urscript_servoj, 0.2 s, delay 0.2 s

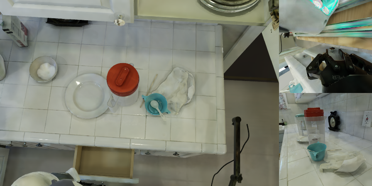R joints 16 8 29 -171 -48 141 96, 141 71 119, -1 -58 -82, 6 81 -58, 49. Camera 229 -123 1378, 27 0 -96, 2 -100 0
servoj([0.2845, 0.1391, 0.4984, -2.9914, -0.8349, 2.4599, 1.6812])
rq_move(112)

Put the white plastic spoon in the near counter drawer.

servoj([0.2551, 0.0774, 0.5486, -2.9650, -0.5467, 2.3670, 1.4082])
rq_move(111)
